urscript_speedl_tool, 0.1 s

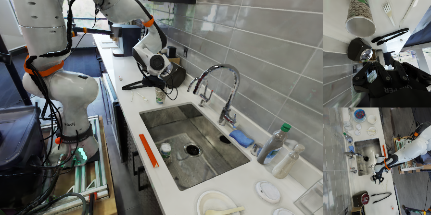R -33 413 993, -8 51 86, -99 -13 -2, 43. Camera 803, 3 57 82, 100 -6 0

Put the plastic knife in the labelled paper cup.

speedl(in_tool([0.073, 0.093, 0.059, 0.02, 0.43, -0.09]), a=5)
rq_move(134)
